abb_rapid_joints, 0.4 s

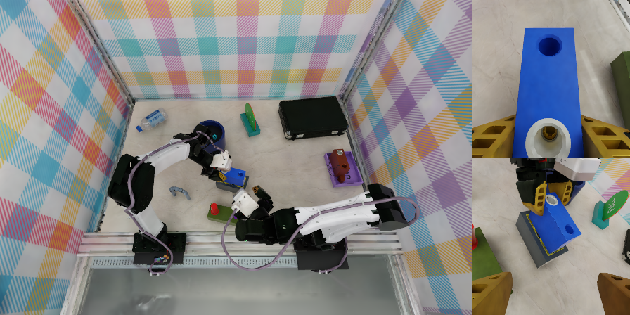R joints 95 71 46 -36 55 25, 116 -28 185, 79 35 -50, 58 -69 44, 69. L joints -27 98 64 -43 42 75, 252 52 111, -16 -68 -72, -96 28 -4, 40. Camera -172 1 967, 50 1 -87, -1 -100 -1
T_ROB_R: MoveAbsJ [94.9,70.8,46.4,-35.6,55.0,24.6], vmax, fine, tool0;
T_ROB_R: g_MoveTo 68.7;
T_ROB_L: MoveAbsJ [-27.1,97.9,64.1,-43.0,42.3,75.1], vmax, fine, tool0;
T_ROB_L: g_MoveTo 40.0;

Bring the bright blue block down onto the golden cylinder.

T_ROB_R: g_MoveTo 69.6;
T_ROB_L: MoveAbsJ [-26.7,100.2,63.6,-42.0,42.6,75.6], vmax, fine, tool0;
T_ROB_L: g_MoveTo 0.0;
